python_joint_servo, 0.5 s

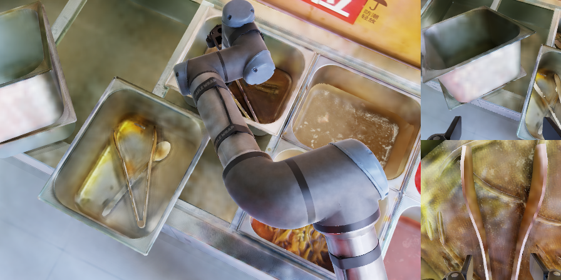R joints -65 -153 -57 -71 93 -11, 749 -90 52, -18 -4 -98, 57 -82 -7, 64. L joints -44 -53 -111 -85 69 42, 377 364 573, 48 -2 -88, -2 -100 1, 88. Camera 208 -76 1318, 29 3 -96, 10 -99 0
right.servo_j([-1.130, -2.662, -0.988, -1.246, 1.615, -0.193])
right.gripper.move(0.064)
left.servo_j([-0.773, -0.934, -1.941, -1.484, 1.212, 0.741])
left.gripper.move(0.088)

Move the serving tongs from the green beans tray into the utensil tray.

right.servo_j([-1.129, -2.665, -0.998, -1.232, 1.615, -0.193])
right.gripper.move(0.000)
